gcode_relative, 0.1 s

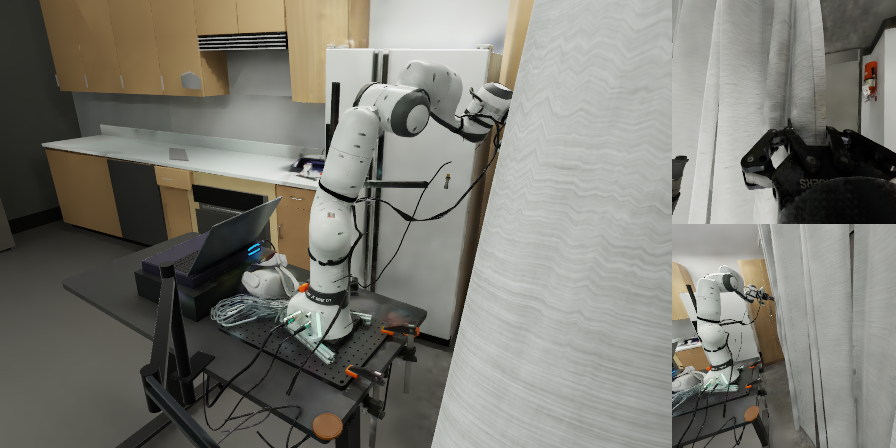R 511 472 513, 83 -35 -44, 32 94 -13, 46. Camera 557 -842 750, -50 78 -37, 84 54 0

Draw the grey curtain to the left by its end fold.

G91 G1 X-0.4 Y0.2 Z0.2 A0.0 B0.0 C0.0 S5.9
